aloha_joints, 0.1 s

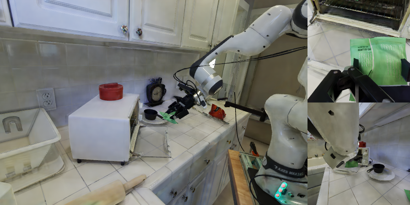R joints 27 -8 -51 -149 86 140 46, 502 -81 113, 66 50 -57, 60 -80 0, 63. Camera 348 647 435, 29 -90 -31, -94 -33 6
[0.479, -0.148, -0.884, -2.603, 1.500, 2.452, 0.811, 0.72]

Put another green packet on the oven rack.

[0.557, -0.134, -0.823, -2.610, 1.900, 2.544, 0.640, 0.27]
